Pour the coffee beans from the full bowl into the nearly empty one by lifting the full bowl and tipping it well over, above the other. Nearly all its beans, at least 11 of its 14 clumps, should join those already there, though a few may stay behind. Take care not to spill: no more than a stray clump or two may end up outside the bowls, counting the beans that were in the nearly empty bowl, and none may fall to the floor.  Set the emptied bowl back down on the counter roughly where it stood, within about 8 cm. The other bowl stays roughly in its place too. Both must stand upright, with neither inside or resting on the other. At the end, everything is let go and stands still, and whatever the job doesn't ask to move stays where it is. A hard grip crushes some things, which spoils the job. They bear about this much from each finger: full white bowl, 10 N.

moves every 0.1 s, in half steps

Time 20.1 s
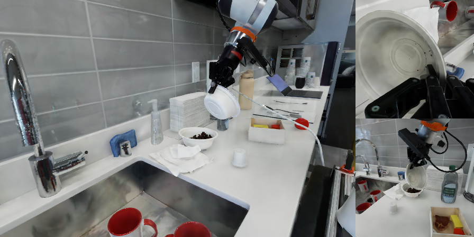C519 R532535415455585471429447454008e591423332

R651528544542494433500
R654532558541494437500
R655540583537494446500
R654544604533494454500
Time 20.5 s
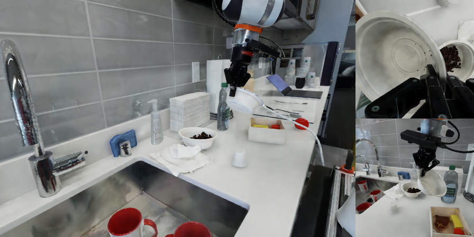C519 R554540425484598489421480442008e592423329

R629548619523492469500
R605552629513492480500
R571550626504488491500
R549546621498486499500
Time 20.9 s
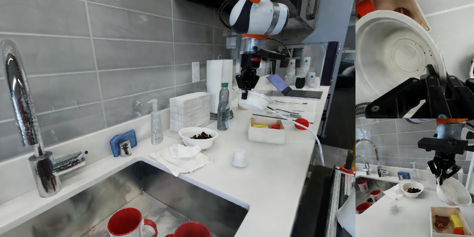C519 R569546440492600495421491439008e592425339

R533544609494484502500
R523542600493482504500
R513544588491482506500
R505544581489484507500
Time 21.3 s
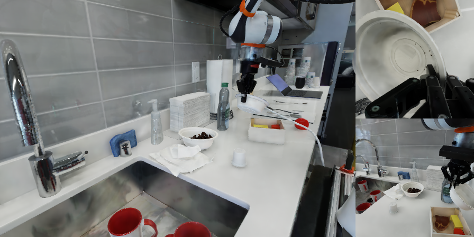C519 R572552454491599493426488433008e592431354

R504548576493484504500
R503552572494484502500
R505556563501486496500
R507558556506488490500
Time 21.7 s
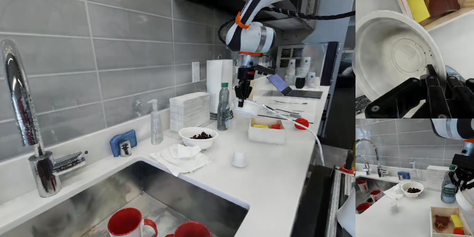C519 R572559462490599491431486429008e591436364

R515556550514492484500
R521552546521492478500
R525544539524494475500
R529538530526498472500
